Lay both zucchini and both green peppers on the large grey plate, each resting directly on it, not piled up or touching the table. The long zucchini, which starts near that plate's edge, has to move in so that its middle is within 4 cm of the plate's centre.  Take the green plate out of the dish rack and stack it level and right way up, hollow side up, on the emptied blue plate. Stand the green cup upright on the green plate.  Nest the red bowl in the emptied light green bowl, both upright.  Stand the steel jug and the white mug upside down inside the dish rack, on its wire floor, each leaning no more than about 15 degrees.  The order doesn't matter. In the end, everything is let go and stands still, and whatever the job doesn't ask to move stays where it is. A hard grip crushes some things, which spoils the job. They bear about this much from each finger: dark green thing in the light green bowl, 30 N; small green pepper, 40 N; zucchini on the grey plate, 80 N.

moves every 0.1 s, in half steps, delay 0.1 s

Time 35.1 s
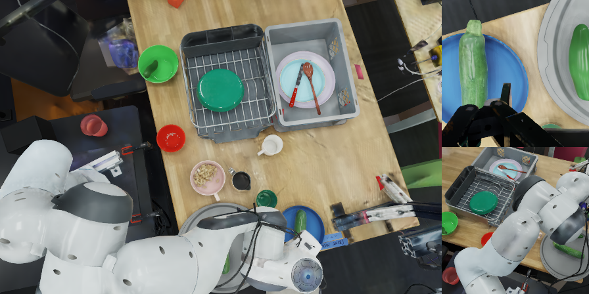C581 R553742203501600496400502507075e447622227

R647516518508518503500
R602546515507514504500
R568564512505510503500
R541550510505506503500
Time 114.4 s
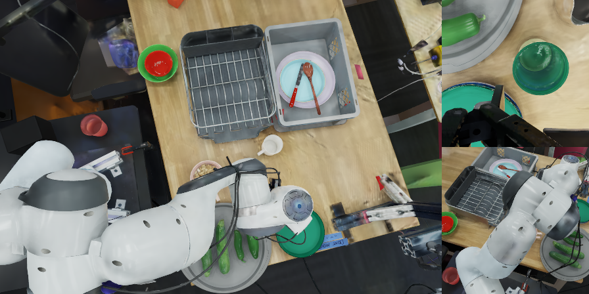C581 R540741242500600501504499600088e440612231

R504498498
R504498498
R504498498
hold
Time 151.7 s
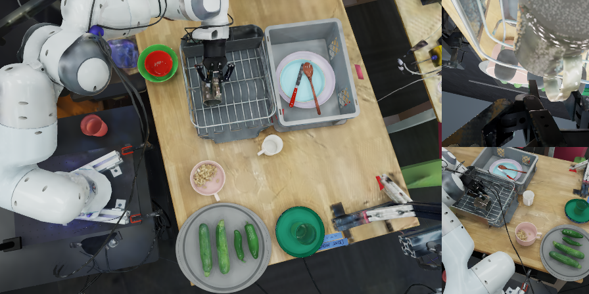C581 R495736334500558419596521515029e418639319

R504500500
R505498503
R507498504
R507498504
R507498504
R505498503
R505500503
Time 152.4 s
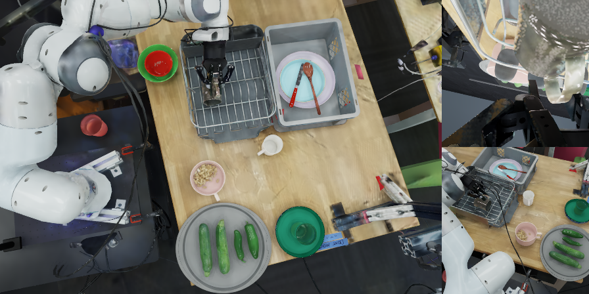C581 R495736334500558418596521516029e418639319

R505500503
R503500502
R503502502
hold
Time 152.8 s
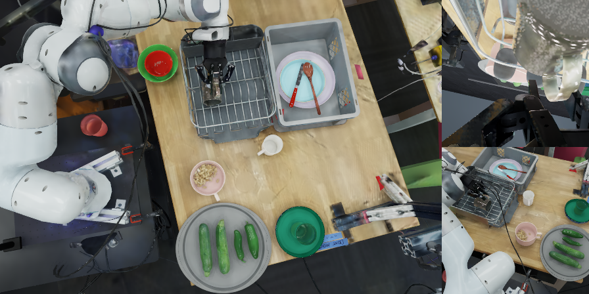C581 R495736334501558418596521516029e418640319

hold
hold
hold
hold
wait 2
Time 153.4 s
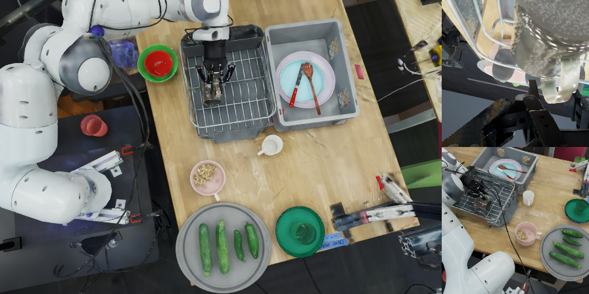C581 R495736334501557418597521516029e418640319

hold
hold
R498498499500500500470
R497498498500500500470
R497498498500500500473
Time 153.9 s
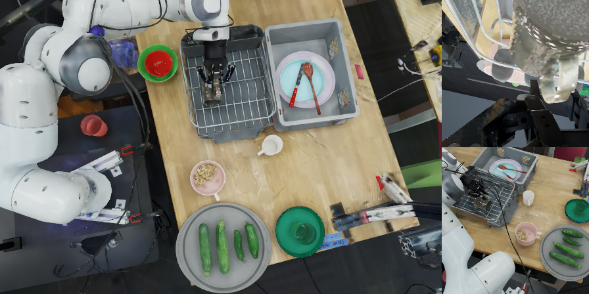C581 R496736334501558418597520516017e418640319

R497498498500500500482
R497498498500500500493
R497498498500500500494
R497498498500500500494
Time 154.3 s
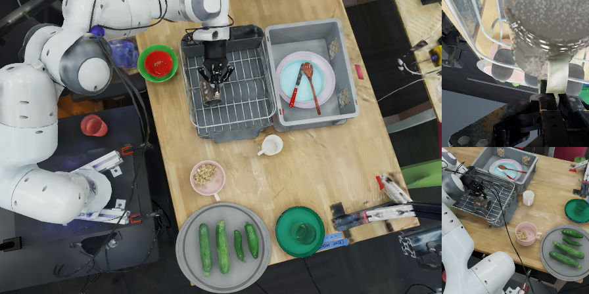C581 R496736334501557418597520516006e418640319

R497498498500500500494
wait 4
R497474498
R496452500
R496438500
R494430501
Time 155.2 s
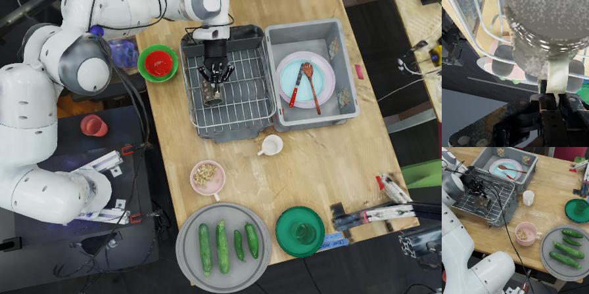C581 R496732334502557418597520516006e418639319

R496448500
R494468498
R496486495
R496494495
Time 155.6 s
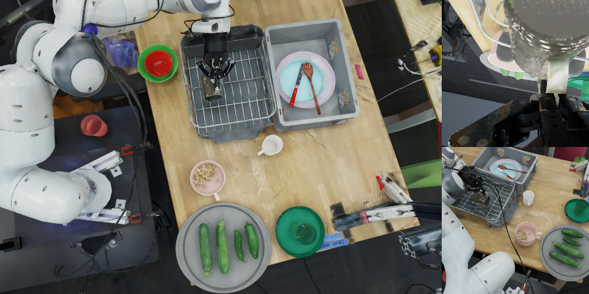C581 R496726335501558419597519515006e418635317

R496496495
R498496496
R498494499
R500494500
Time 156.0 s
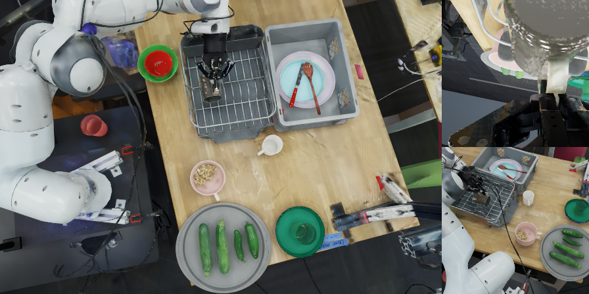C581 R495726334501557418597520515006e417635317

R500496500
hold
hold
hold
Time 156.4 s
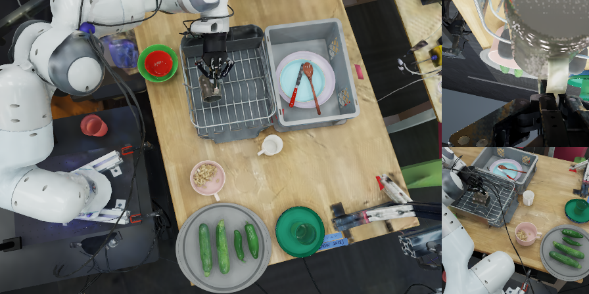C581 R495726334502557418597520516006e417635317

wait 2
R502502504513502501494
R505502508527504503494
R511506516550506503494
R514510523569510506494
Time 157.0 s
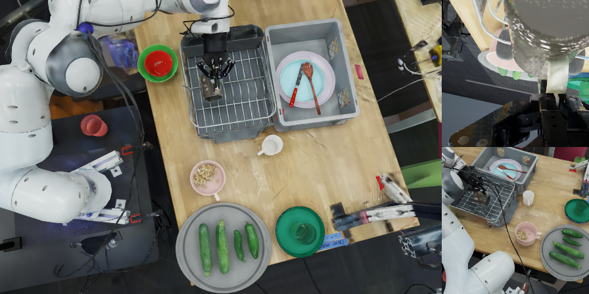C581 R497726335502563422596519518006e417630315

R518514528583512508494
R518516531587514508494
R520522539589514509494
R519530548589514509494
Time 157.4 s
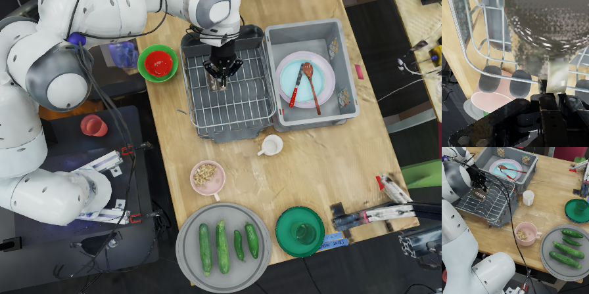C581 R502728339498588453597514521006e419619305

R526538557587512508494
R532540561587512508494
R539542565586514507494
R548542566587514505494
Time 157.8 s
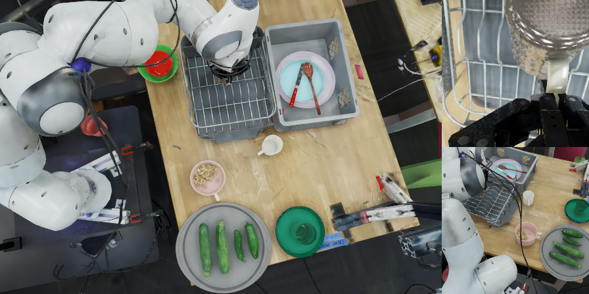C581 R506734345493599490597510522006e423613296

R554544568585514504494
R560546566585514504494
R560552562576514503494
R563560557566514504494
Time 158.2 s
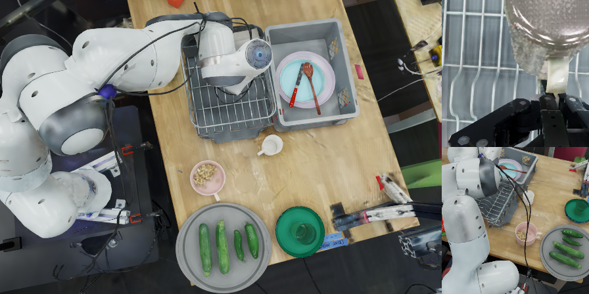C581 R512740354489594532598504521006e431614289

R553562543546514503494
R548558540532512501494
R541538536519510500494
R538520534513510499494
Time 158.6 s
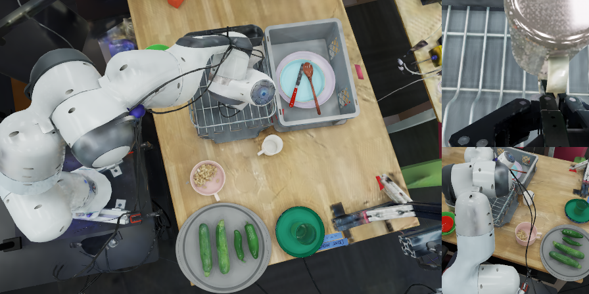C581 R515749357488584552598501520006e440620286

R536508530510510499494
R534502524510510499494
R533502519509510501494
R533504516507510500494
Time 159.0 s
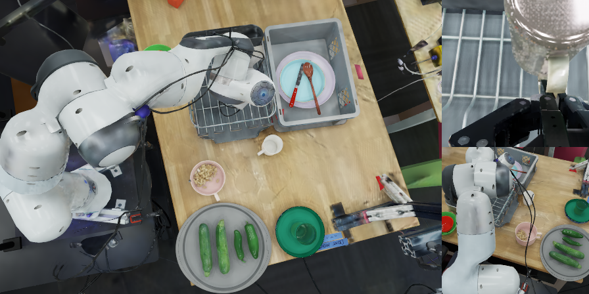C581 R516749360489583554598500519006e441622286

R529524511506508502494
R519542507504506500494
R510554506
R504556505
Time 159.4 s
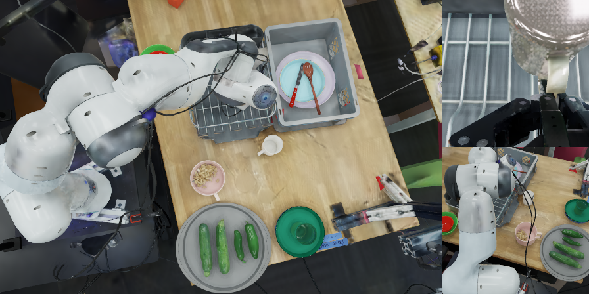C581 R519754360491582556599500516006e444625286

R503544507
R504532505
R506522506
R504516505
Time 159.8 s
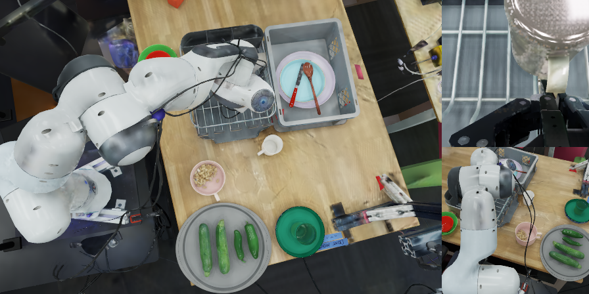C581 R519760361491582556599500516006e446629287

R504510505
R503504502
hold
hold
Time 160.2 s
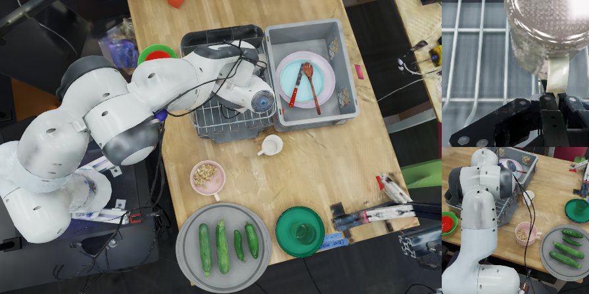C581 R519761361491582557599500516006e447630287

R501500503500500500522
R501500503500500500522
R499500502500500500521
R500502500500500500512
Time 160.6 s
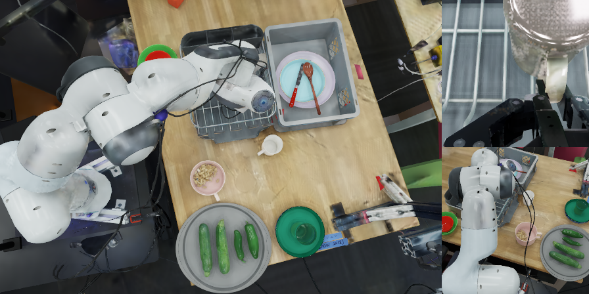C581 R520761361491582557599500516020e447630287

R498504499
R498504499
hold
hold
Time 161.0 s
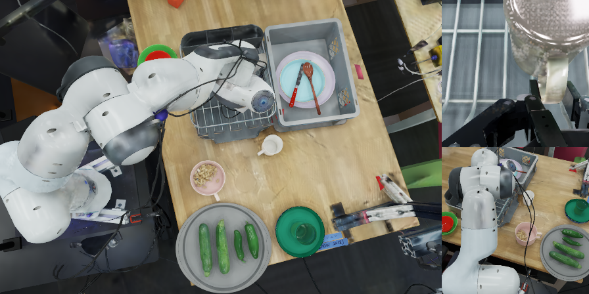C581 R520761361491582557599500516027e447630287

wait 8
R501472487
R504446474498498499500
R509418449494484491516
R507396426491470485516
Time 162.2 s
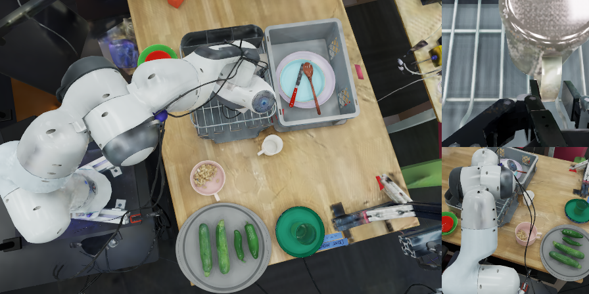C581 R523758360493582557599497516029e446628286

R499402400483450475514
R493416384480438468500
R488438377476430463500
R485454374474426462500
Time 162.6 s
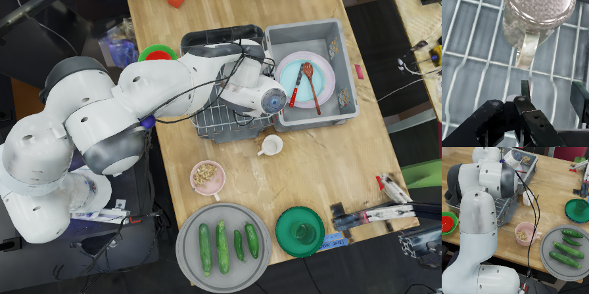C581 R528745348495587549589481542043e443621282

R484464376472424461500
R487466378472424461500
R493466380472424458500
R495466381473426457500
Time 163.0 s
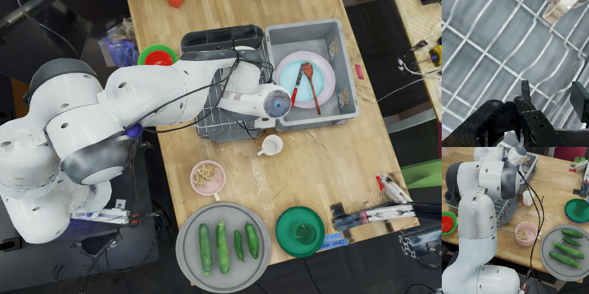C581 R531741332499593538561471574043e439615278

R497468382473426457500
R497468382473426457500
R497468382473426457500
R497466382474424455500
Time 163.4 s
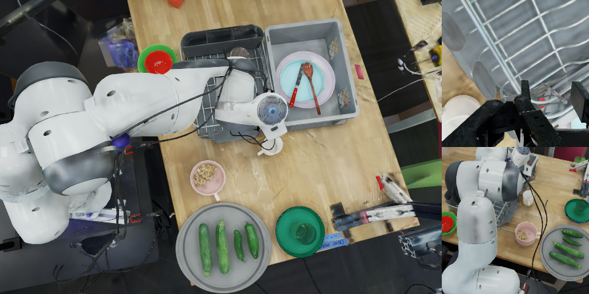C581 R534739319508595530528469591043e437610274

R495464381474424455500
R495464385474424455500
R494464390474424455500
R494466394474424455500
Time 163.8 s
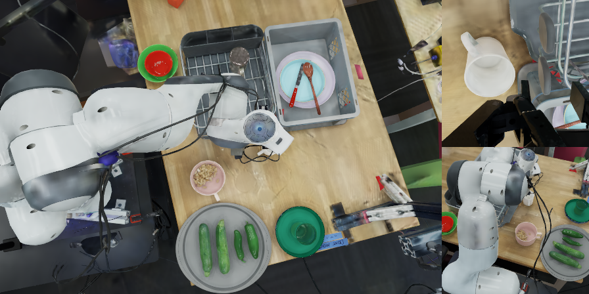C581 R539735301524594524480481596043e434606267

R490484408477434462500
R488500421481442467500
R486520448487460480500
R483534470491474487500
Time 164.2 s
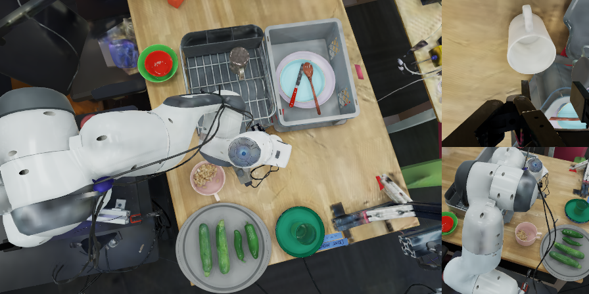C581 R540735288534591524450496587043e434605260

R486530489494486494500
R489520498495492497500
R490510501
R493502500
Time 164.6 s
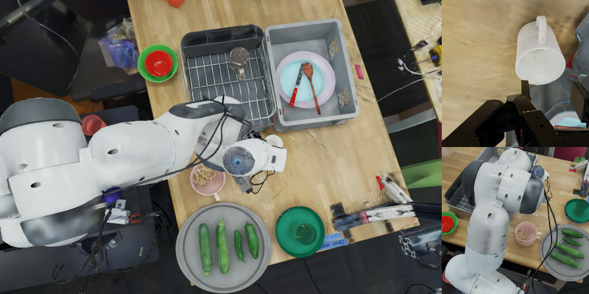C581 R540738287534591524446498584043e436606257

R493498500
R493498500
R491498499
R491498499
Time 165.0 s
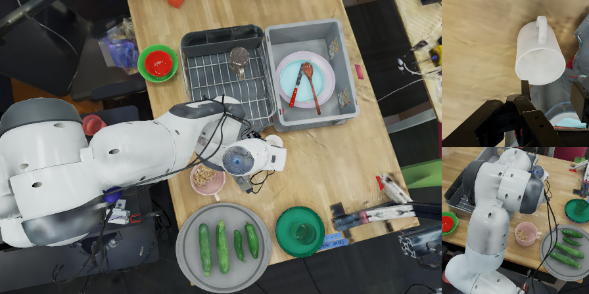C581 R540738287535591524445499584043e436606258

R493498500
R496496500
R496496500
R497494498
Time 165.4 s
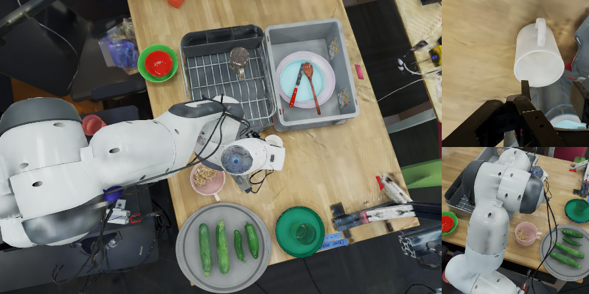C581 R539739287535591523445500583043e436606258

R498494496
R499496497
hold
hold
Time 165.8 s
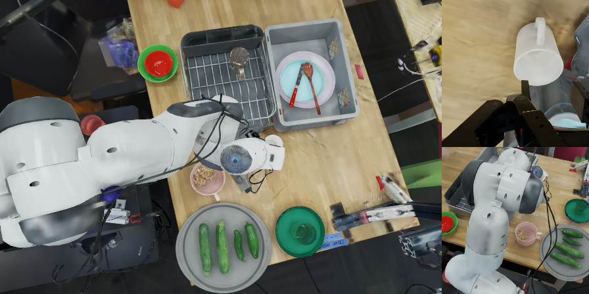C581 R539738287535591523445500583043e435605258

hold
hold
hold
hold
hold
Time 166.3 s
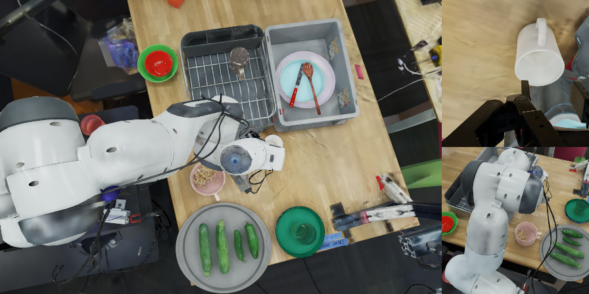C581 R538738287535591523445500583043e436606258

R498530499
R495558497
R493590496
R494612494
R499612494
R503602495
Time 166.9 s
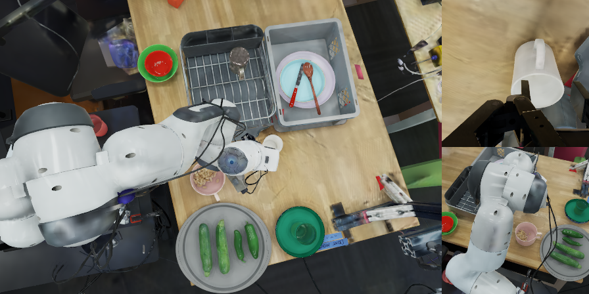C581 R535751286533592522444501583043e441610256

R513566499505502496500
R521536504505500496500
R528514508506500494500
R528502508506500494500
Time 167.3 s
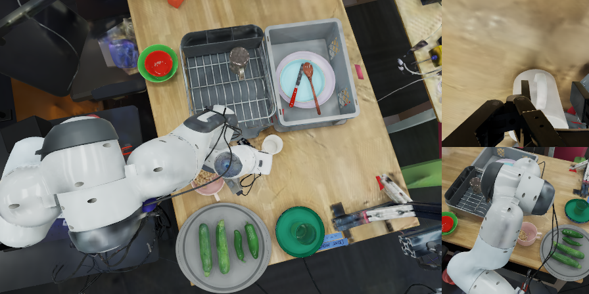C581 R533759284533592522445500583043e447616253

R528522508505500496500
R528546508
R525560506
R522564507
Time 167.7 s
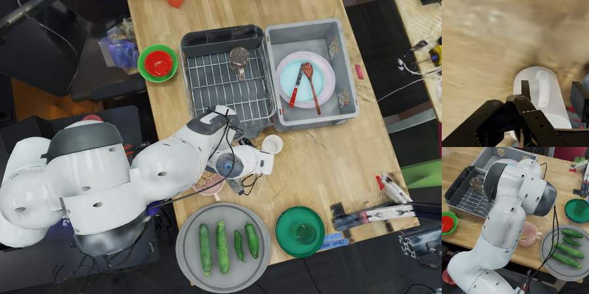C581 R535762285533592523444500583043e449619251

R519552507
R520540506
R520524506
R520512506
